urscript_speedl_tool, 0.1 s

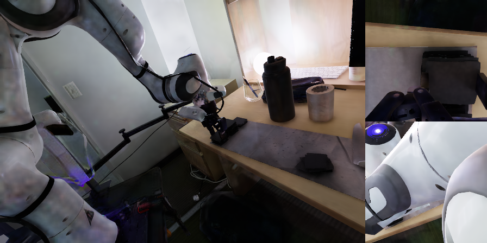R -15 423 648, 0 100 0, -59 0 81, 54. Camera 457, -18 42 89, 92 38 0

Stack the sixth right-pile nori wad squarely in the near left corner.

speedl(in_tool([0.000, 0.000, 0.000, 0.00, 0.00, 0.00]), a=5)
rq_move(215)
